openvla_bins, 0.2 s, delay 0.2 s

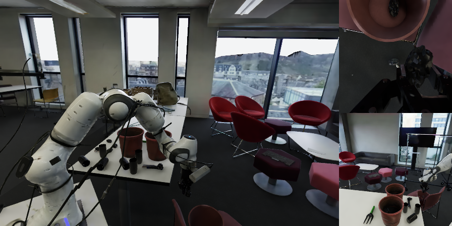R 99 459 976, -2 96 27, -72 17 -67, 36. Camera 735, 3 -96 -28

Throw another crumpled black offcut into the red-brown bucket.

146 143 123 128 134 129 0
